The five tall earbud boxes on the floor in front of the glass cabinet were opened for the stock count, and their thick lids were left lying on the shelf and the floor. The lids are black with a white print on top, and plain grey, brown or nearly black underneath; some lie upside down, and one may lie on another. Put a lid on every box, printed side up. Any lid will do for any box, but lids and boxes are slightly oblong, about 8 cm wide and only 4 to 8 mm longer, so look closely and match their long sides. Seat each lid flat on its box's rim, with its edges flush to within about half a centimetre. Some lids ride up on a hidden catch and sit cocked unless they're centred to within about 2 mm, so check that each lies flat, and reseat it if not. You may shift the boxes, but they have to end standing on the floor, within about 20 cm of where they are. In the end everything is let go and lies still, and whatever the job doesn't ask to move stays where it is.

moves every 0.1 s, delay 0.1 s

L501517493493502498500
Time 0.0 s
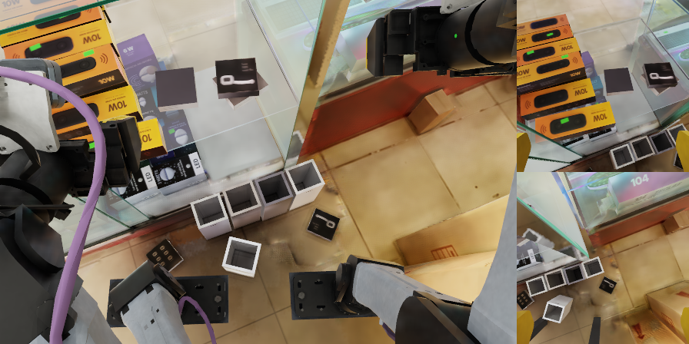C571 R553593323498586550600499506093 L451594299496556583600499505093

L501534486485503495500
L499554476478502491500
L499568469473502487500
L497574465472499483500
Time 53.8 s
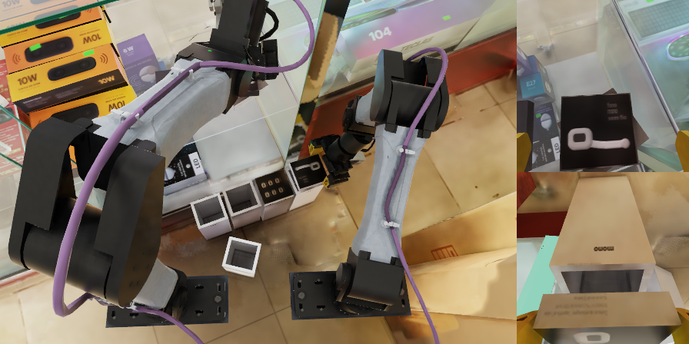C571 R547732334466593488536502407077 L493641358500573569600494506093

hold
hold
hold
hold
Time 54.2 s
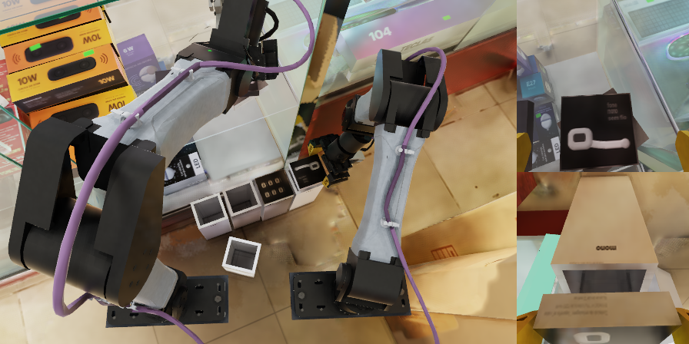C571 R546732334466593488537502407077 L493641358500573569600494506093

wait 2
R499503500
R497506500
R496509499499499500490
R496510500
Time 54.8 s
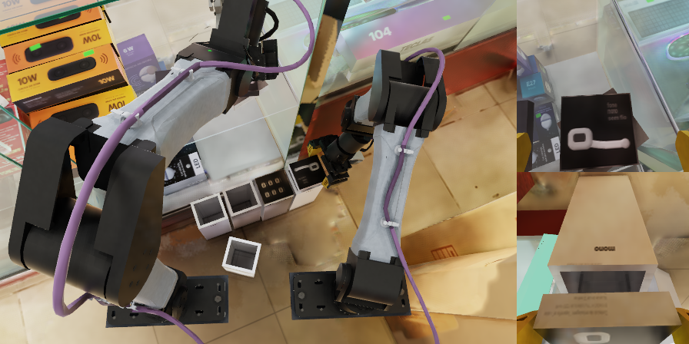C571 R546733333466593487538501408077 L493641358500573569600494506093

R497509502
R499507501
R500506502
R500505503
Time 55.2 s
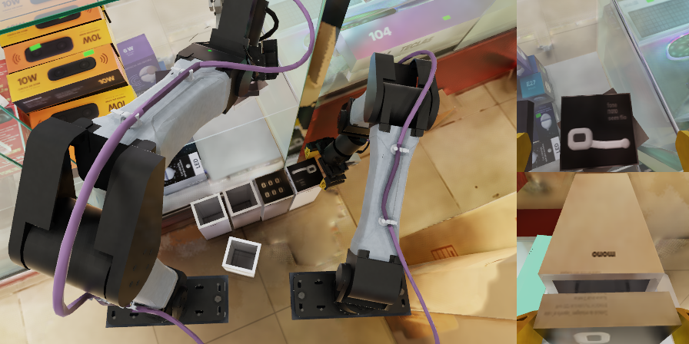C571 R545736333466593485539500408077 L493641358500573569600494506093

R501504504
R501504504
R501503504
R501502503
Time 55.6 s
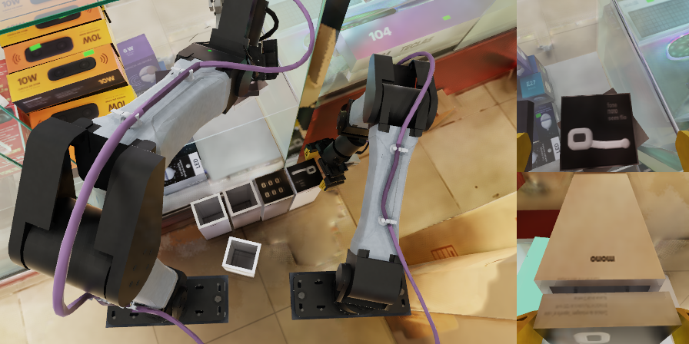C571 R545737332466593485539500408077 L493641358500573569600494506093

R501501504
R501501504
R501501504
R501501504
R501501504
R501501504
R501501504
R501501504
R501501503
R501501503
R501501503
R500501504501500500490
R500501504
R501501504
R500501502
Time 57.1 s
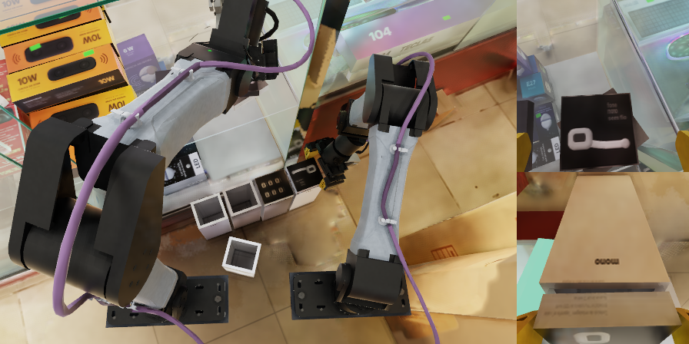C571 R545738334466593486539501408077 L493641358500573569600494506093

R500500500
R500499502
R499498502
R499497501
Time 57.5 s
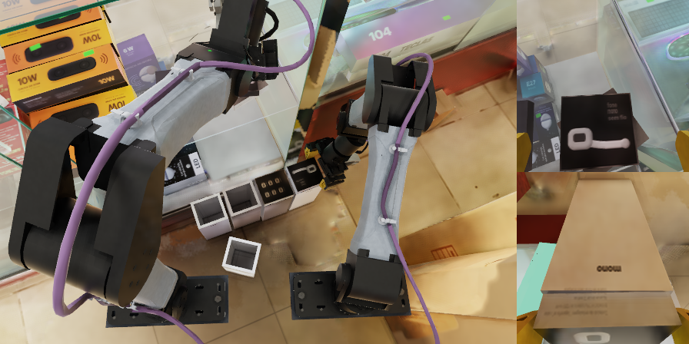C571 R545739334467593487540501408077 L493641358500573569600494506093

R499497501
R499497501
R499497501
R499497500
R499498499
R498498497
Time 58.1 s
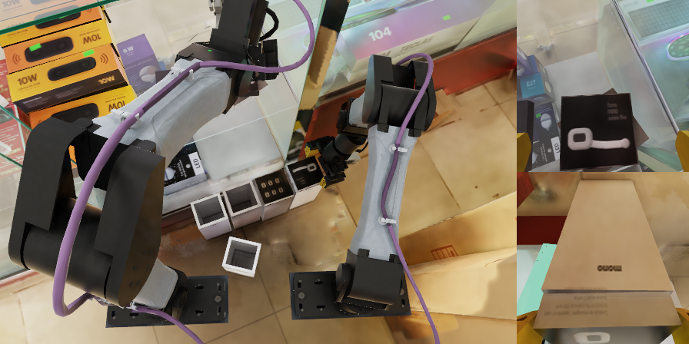C571 R545739335467593487540501408077 L493641358500573569600494506093

R499498497
R499499497
R498499497
R499499497
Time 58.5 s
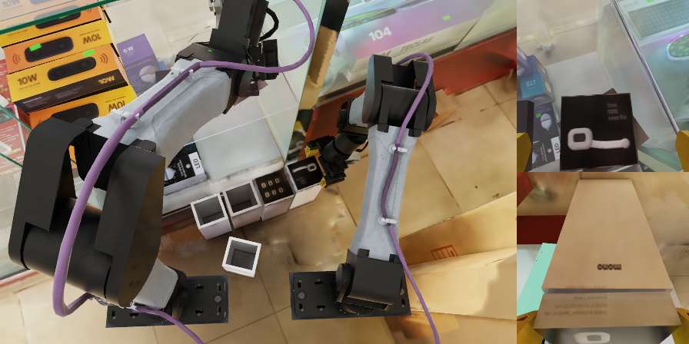C571 R545738335467593486540501408077 L493641358500573569600494506093

R499499498
R499499498
R499499498499500500517 L500507503498500501500
R499499498499500500517 L499513507497499501500
R499496498499500500513 L498522513495499502500
